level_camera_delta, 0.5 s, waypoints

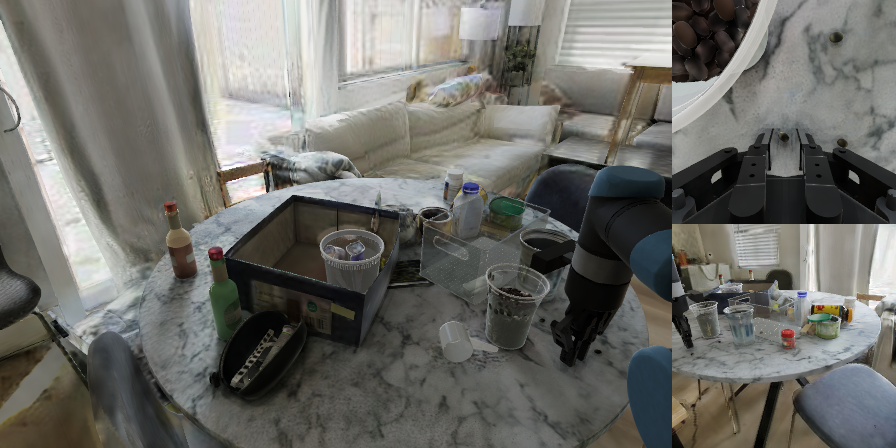R 369 495 496, 0 100 0, 89 0 46, 21. Camera 520, -1 46 89, 100 3 0

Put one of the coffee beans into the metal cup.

R499503499500500500498
